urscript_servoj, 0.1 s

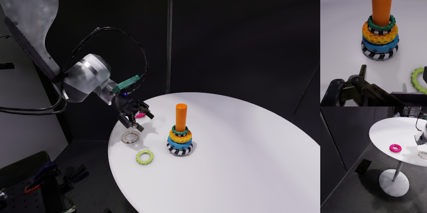R joints 7 18 6 -134 -82 124 -33, 537 -48 94, 33 -76 -57, -92 -40 -1, 88. Camera 252 -417 428, 60 64 -48, 72 -69 -2
servoj([0.1300, 0.3143, 0.0974, -2.3311, -1.4225, 2.1567, -0.5716])
rq_move(0)

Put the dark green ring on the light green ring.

servoj([0.0946, 0.3273, 0.0761, -2.2630, -1.3872, 2.1705, -0.6622])
